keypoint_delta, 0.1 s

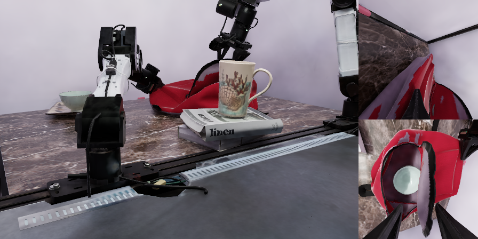R 167 88 1137, -32 92 21, -61 -37 70, 63. L -72 181 1261, 58 36 73, 49 -87 4, 0. Camera 269, 0 25 97, 100 1 0

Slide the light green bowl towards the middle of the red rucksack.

R490499508501502508493491508 L500500500
